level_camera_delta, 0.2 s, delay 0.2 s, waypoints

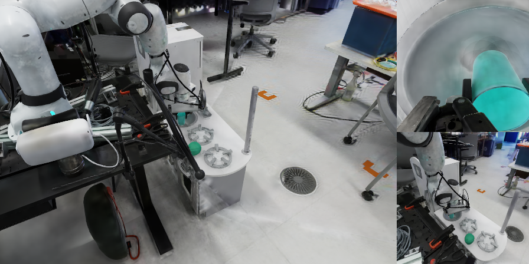R -96 876 1139, -6 98 20, -99 -3 -17, 49. Camera 886, 0 66 76, 100 0 0

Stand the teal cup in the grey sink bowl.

R510506502500501498461
